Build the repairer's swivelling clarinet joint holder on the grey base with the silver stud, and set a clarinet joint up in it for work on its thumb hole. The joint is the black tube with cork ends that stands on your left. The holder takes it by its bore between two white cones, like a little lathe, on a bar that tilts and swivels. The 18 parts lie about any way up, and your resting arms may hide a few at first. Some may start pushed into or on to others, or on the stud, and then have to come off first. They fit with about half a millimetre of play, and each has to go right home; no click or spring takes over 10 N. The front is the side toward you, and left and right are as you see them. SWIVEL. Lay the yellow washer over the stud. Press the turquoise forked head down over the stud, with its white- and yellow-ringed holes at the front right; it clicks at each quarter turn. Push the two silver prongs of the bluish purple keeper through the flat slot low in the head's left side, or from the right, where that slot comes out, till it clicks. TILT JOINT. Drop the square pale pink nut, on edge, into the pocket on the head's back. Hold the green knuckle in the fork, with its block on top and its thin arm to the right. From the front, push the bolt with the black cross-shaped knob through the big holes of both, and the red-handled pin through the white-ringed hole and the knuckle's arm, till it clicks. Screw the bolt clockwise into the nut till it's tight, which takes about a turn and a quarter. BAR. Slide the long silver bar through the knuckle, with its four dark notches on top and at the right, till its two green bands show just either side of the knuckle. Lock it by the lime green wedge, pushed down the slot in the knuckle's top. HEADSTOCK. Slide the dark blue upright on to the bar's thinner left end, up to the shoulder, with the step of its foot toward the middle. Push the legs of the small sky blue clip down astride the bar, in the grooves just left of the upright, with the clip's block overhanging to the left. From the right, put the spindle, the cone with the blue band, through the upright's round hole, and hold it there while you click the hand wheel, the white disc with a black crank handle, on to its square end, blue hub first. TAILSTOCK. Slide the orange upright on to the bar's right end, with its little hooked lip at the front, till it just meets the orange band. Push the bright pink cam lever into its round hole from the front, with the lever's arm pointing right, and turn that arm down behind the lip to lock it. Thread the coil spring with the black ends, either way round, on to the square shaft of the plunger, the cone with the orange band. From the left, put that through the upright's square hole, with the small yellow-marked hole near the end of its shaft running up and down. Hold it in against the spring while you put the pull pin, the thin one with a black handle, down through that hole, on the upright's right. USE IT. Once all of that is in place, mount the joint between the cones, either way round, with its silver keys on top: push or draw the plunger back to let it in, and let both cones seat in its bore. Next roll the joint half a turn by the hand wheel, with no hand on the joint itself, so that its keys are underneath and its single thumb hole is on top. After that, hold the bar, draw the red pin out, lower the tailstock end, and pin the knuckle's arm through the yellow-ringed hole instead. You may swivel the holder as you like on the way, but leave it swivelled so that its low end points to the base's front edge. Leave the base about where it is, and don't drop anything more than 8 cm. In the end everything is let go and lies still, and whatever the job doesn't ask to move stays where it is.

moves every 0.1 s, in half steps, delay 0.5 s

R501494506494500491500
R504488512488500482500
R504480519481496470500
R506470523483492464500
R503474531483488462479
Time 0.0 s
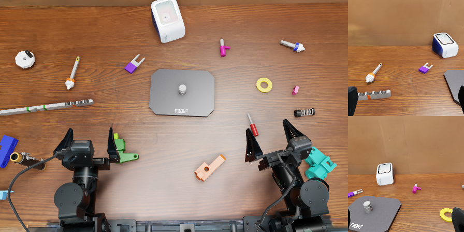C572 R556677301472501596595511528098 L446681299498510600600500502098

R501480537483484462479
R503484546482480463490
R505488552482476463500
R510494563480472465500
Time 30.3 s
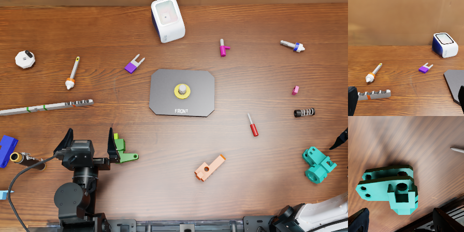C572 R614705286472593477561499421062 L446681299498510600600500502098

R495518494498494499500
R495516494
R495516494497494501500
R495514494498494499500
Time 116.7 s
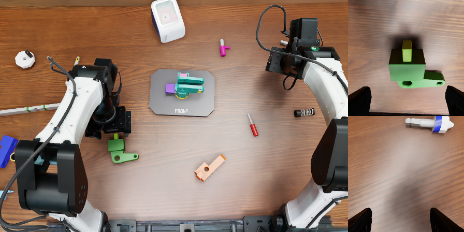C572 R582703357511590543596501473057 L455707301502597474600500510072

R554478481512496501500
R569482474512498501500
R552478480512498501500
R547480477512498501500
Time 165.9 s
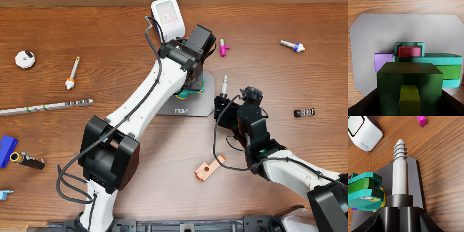C572 R532706328467552579578562491031 L505697339501597525600500497046

R472492449496502524490
R458490437495498528490
R474492456497502522490
R467500470495502521490
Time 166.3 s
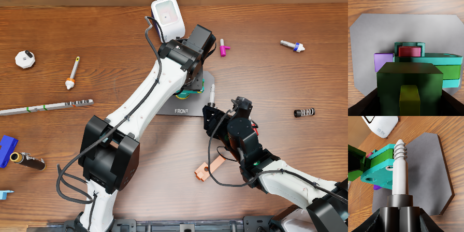C572 R523705320458548577571570495031 L505697339500597525600500497046

R459504479494502523490
R454516478492498519490
R472526502492502512490
R484520523497506505490
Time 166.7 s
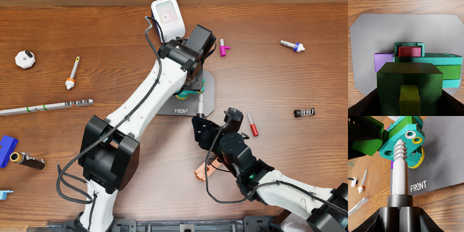C572 R515703311449544574562578497031 L505697339500597525600500497046

R489516531497506501490
R487504533
R490500529502504504490
R495498525502504504490
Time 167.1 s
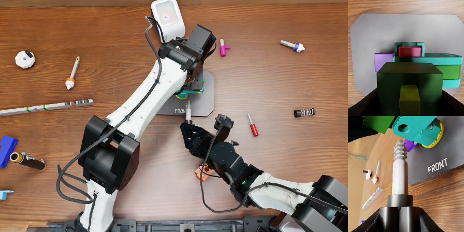C572 R506704307441538571552585497031 L505697339500597525600500497046

R500498524
R502496526
R501492527
R502494526
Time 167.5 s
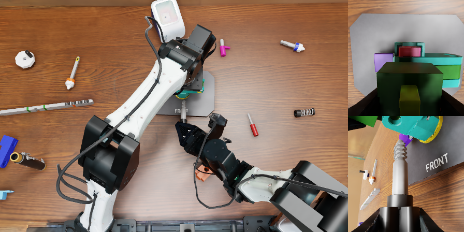C572 R503707310442540571552585495031 L505697339500597525600500497046

R501494520
R503494514
R500494510
R500492510
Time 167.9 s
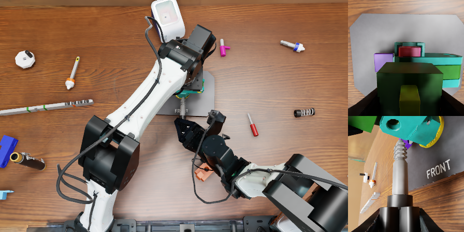C572 R503708313442539571551586494031 L505697339500597525600500497046

R503492509
R503494509
R503496507
R501496506
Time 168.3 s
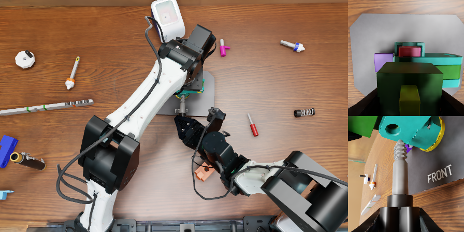C572 R503708314442539571550586494031 L505697339500597525600500497046

hold
hold
hold
hold
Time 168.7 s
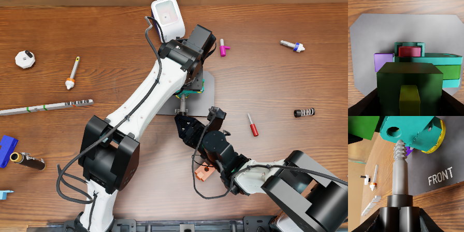C572 R503708315442539572550586494031 L505697339500597525600500497046

R499496502503500499490
R498494503506498499490
R500494507
R500498510
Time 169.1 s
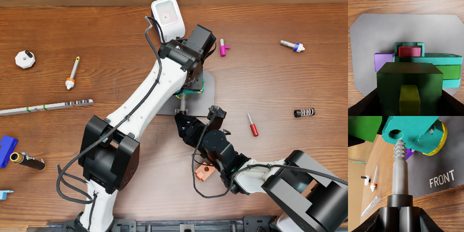C572 R503707316442538572550586495031 L505697339500597525600500497046

R500502507
hold
hold
hold
hold
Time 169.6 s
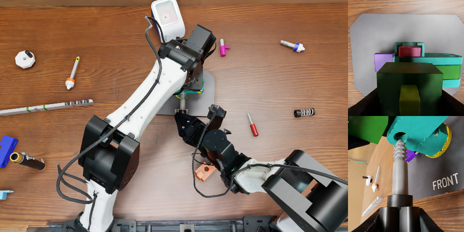C572 R503706316442537572551586497031 L505697339500597525600500497046

hold
hold
R502498501
hold
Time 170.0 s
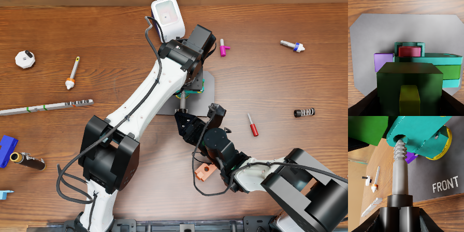C572 R503707317442537572551586497031 L505697339500597525600500497046

R503498502
R503496502
R502496504
R501496506
R501496506
R501500506
R501502506
R500502510
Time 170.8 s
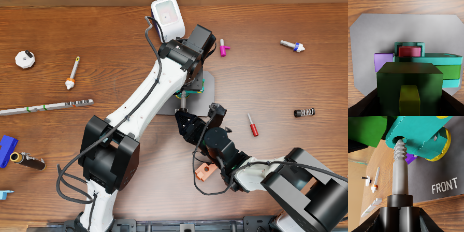C572 R503707317442537572551586497031 L505697339500597525600500497046

R502502511
R501502513
R503502509
R503500507
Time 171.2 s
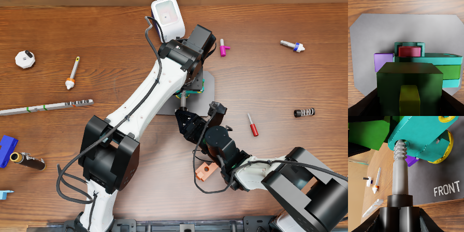C572 R503706318441536572550586497031 L505697339500597525600500497046

R502500504
R502500504
R502500504
R504500505
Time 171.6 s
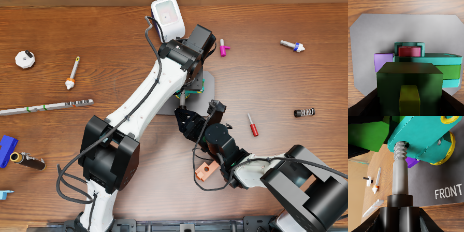C572 R503706320441536572550587498031 L505697339500597525600500497046

R502500504
hold
R503498502
R503498502
hold
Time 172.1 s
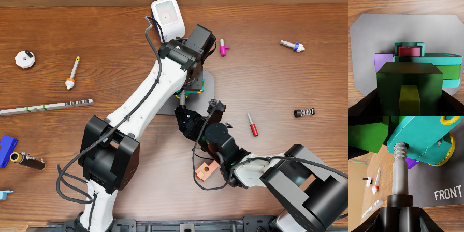C572 R503706320441537572550586497031 L505697339500597525600500497046

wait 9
R502500504
R501500506
R501500506
R502500508
R500500510
R502500511
R501500516
R501500523
R501500523
R501500523
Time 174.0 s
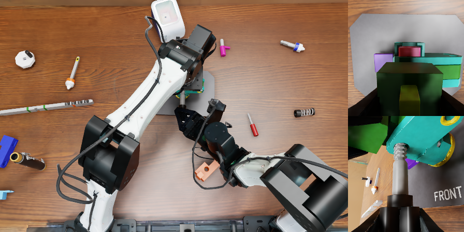C572 R503707320441537572551586497031 L505697339500597525600500497046

R501498523
R501500520
R501500523
R501500523
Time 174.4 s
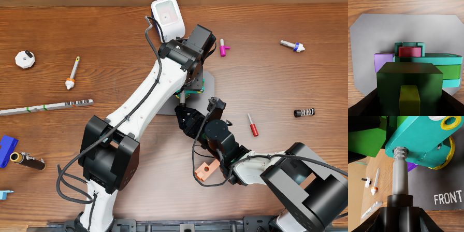C572 R503707322441538571551586497031 L505697339500597525600500497046

R503498521
R501498520
R501498523
R501498523
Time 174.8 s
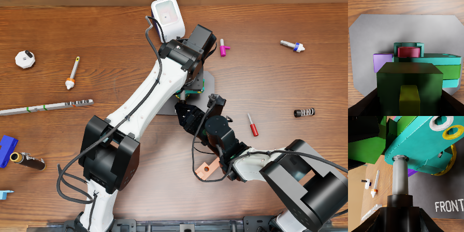C572 R503707324441538571551586496031 L505697339501597525600500497046

R501498523
R500498524
R501498523
R505496521504504501490 L501502496
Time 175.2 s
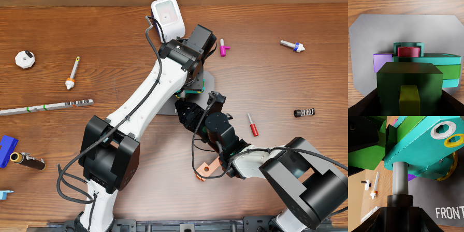C572 R503707326441538571551586496031 L505697339501597525600500497046

R508492520507506500490 L502504494497502501490
R511490522507508500490 L501506491
R512490525507510500490 L502506489494502501490
R515488527507512500490 L502508487494502501490
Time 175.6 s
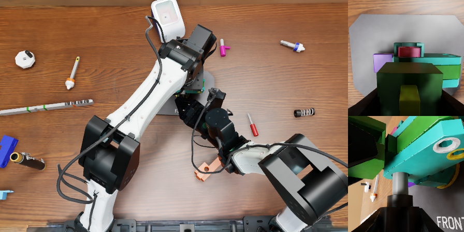C572 R503707329441538571551586496031 L505697339501597525600500497046

R519484532509514501490 L505508486494502498490
R522482535509516501490 L506510485493502500490
R524480536510518500490 L507510483491502499490
R523480533510516500490 L507510483491502499490
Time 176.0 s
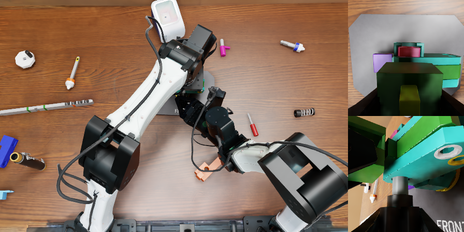C572 R503707329441538571551586496031 L505697339501597525600500497046

R523480533510516500490 L507510483491502499490
R523480533509516501490 L506510485493502500490
R523480533511516502490 L506510485493502500490
R523480533511516502490 L506510485493502500490
R522482532509516501490 L505510486493502500490
R523482530509516501490 L505510486494502498490
R521482529509516501490 L505510486494502498490
R521482529509516501490 L505510486494502498490
R517486524507512500490 L501508491496502499490
R514488519506510502490 L498506496497500501490
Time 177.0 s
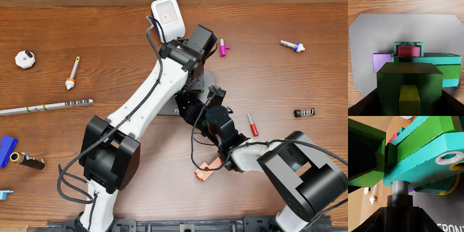C572 R503707330441538572551586497031 L506697339500597525600500497046

R510492514504508501490 L497504501500500500490
R508494510503506499490 L495502504
R505496506502504501490 L493500507502498501490
R501498503502502501490 L490498510
L490498510504498501490
R502500504500502500522 L490498510
R501500503502502501522 L490498510
R501500503502502501519 L490498510
R487506487497494501500 L490498510
R482512480494490501500 L490498510
R482510480494490501500 L492498509
R485510483494490501500 L494500505
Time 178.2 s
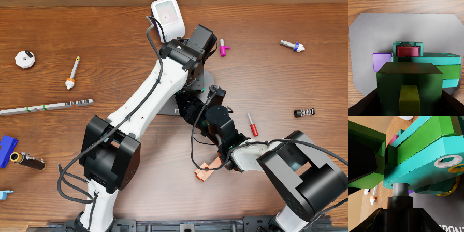C572 R504706332443537573551586496042 L506697339500597525600501497046

R490510483496492499500 L495500504
R490510486496492499500 L495498504
R493508488 L496498502
R497506491
R499506494
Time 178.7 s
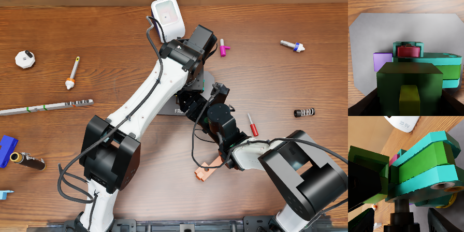C572 R506705334445535576551586496052 L505698339500597525600501497046

R501504496
R502504497
R504504498
R504504498
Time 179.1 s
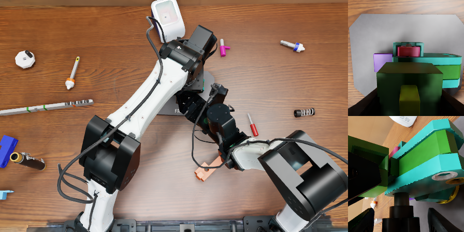C572 R505706332443536574550586496052 L505698339500597526600501497046

R504504498
hold
hold
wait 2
R507494493
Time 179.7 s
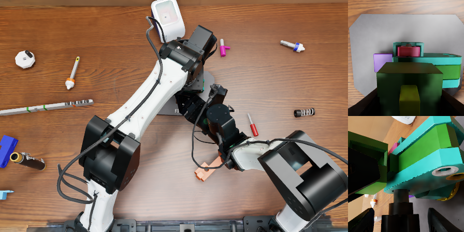C572 R504706332443537573551586496052 L505698339500597526600501497046

R513490485
R520480475
R524468473
R530468470503500499500
R535474470
R542486488501500484488
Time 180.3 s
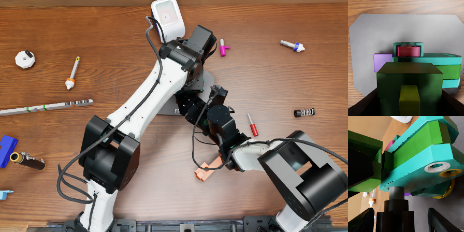C572 R505708331443538573551586495052 L505698339500597525600501497046

R550498505500500468488
R556498521501500460493
R552486533505496457500
R548470543508492460500
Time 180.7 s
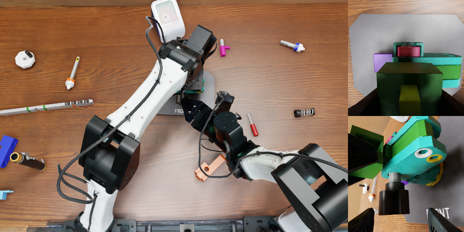C572 R509705325443539572552585495052 L505698339500597525600501497046

R548464543508490460500
R552464533507488458500
R554464527504486459500
R559464521503484461500
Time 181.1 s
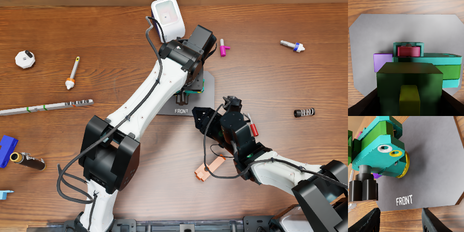C572 R518711321451556567568573488040 L505698339500597525600501497046

R561466517501482460500
R563468511497480462500
R563470507497478462500
R565474504495476465500
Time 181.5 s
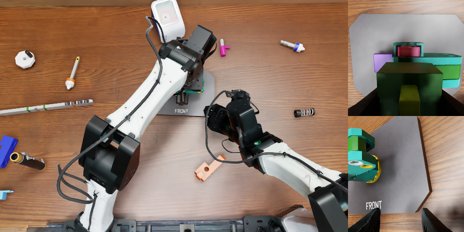C572 R528712322464571560584553487040 L505698339500597525600501497046

R564478498492474466500
R565480494491474467500
R562480491490472472500
R545478502497480479500
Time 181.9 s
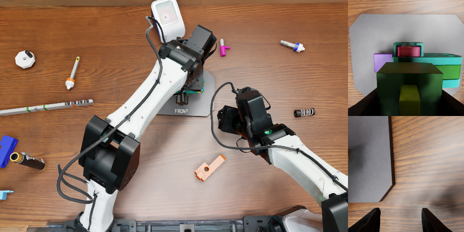C572 R539713319476584548594532491040 L505698339500597525600501497046

R538474504500480483500
R535474502496482485500
R538476502496484485500
R532476507499486487500
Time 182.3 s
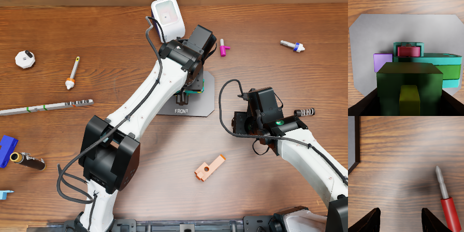C572 R549714312486593533599515500040 L505698339500597525600501497046

R529478508500490490500
R525478510501492491500
R521478512503494492500
R519480511502494494500
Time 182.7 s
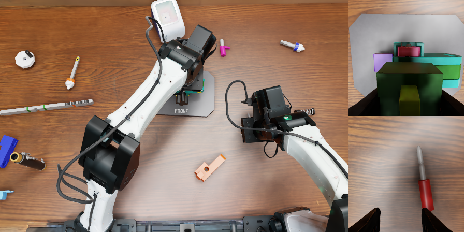C572 R555714307491597523599507510040 L505698339500597525600501497046

R521480512502496494500
R521478512502496494500
R516480516503498495500
R513480521505498496500
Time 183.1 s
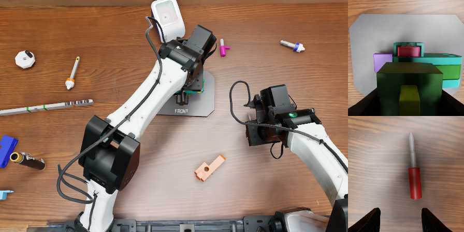C572 R559714305493598517599504516040 L505698339500597525600501497046

R510482521507500497500
R510482521507502497500
R511484520507504497500
R510484521507504497500
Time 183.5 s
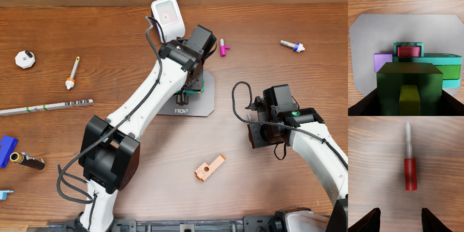C572 R561714302495599513598503520040 L505698339500597525600501497046

R508488517507502497500
R505492511
R502496504
R502496504
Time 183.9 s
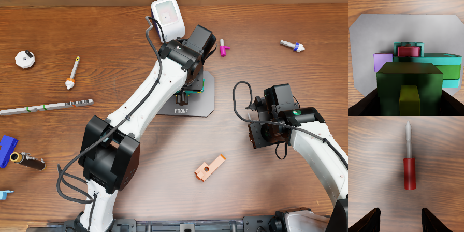C572 R561713303495599513598502521040 L505698339500597525600501497046

R501498503
hold
hold
hold
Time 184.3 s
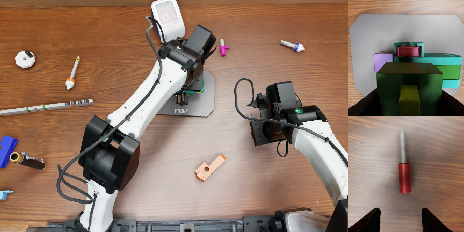C572 R562712305496599515598501521040 L505698339500597525600501497046

hold
R499520509500496500500
R498538513500494500500
R499552509496492499500
R502554489488494499500
R502556479487494498500
R500554478488496499500
R499554477487498501500
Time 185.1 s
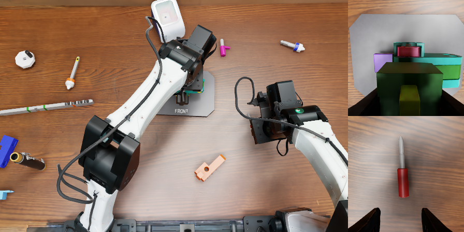C572 R562711307496598519598500521040 L505698339500597525600501497046

R499552473486498500500
R498548474486498500500
R496546473487498501500
R496546473487498501500
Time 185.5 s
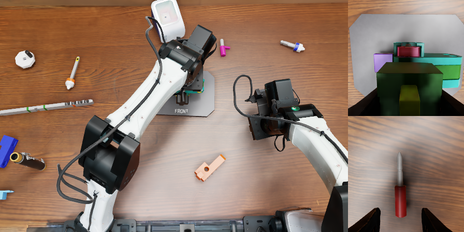C572 R562715311496598522597499524040 L505698339500597525600501497046

R498546472487498501500
R498542472486498500500
R498536472486500500500
R498530472487500501500
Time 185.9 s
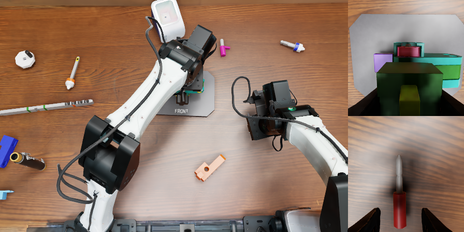C572 R562719312496598521597499525040 L505698339500597526600501497046

R496528473490500500500
R496526473490500500500
R498528472488500499500
R499522477490500500500
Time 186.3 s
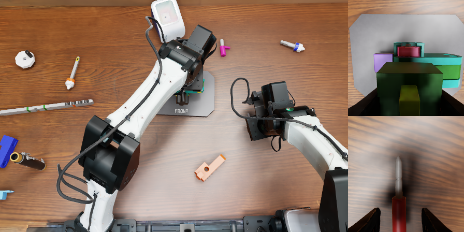C572 R562721312496598521597499525040 L505698339500597526600501497046

R500514486493500500500
R498506492
R499504494
R499504494
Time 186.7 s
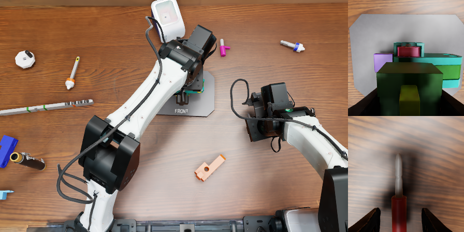C572 R562723311496598519597499525040 L505698339500597526600501497046

R499504494497500501460
R499504494497500501460
R499504494497500501485
R499504494497500501487
R499504494497500501487
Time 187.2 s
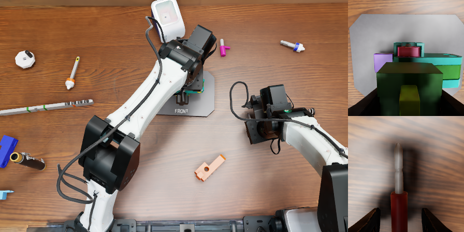C572 R562724309496598517597500525040 L505698339500597526600501497046

R499504494497500501487
R499504494
R501504496
R501504496
